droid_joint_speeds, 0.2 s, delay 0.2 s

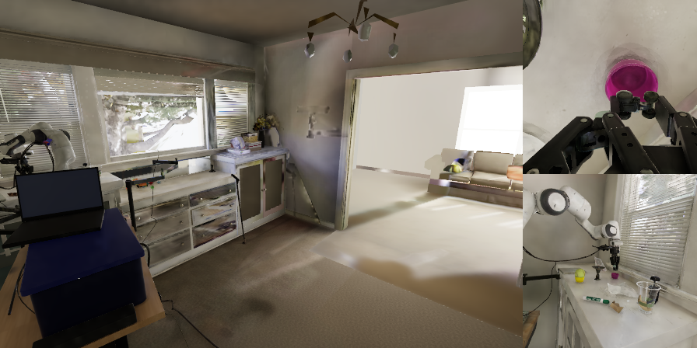R joints 18 26 14 -87 -18 115 79, 634 303 76, 13 -12 -98, 66 75 0, 39. Camera -2048 -81 601, 79 -56 -25, -58 -82 0

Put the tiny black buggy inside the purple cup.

[0.01, 0.02, -0.02, -0.06, -0.01, 0.08, 0.01, 1.00]
